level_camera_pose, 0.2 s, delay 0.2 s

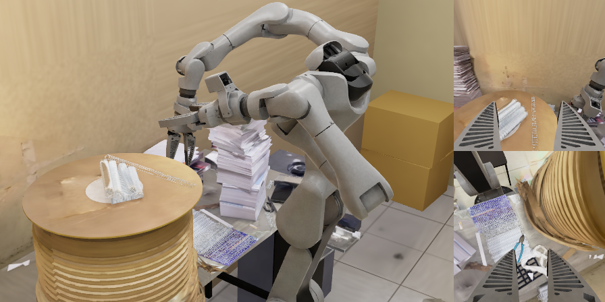R -166 925 1851, -14 98 -14, -83 -20 -52, 61. L -135 617 1527, -77 33 55, 57 -2 82, 119. Camera 1255, 0 43 90, 100 0 0
R458731713486598486417480448061 L466654632423533555557498582119

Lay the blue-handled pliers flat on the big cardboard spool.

R455760720484598490415481451063
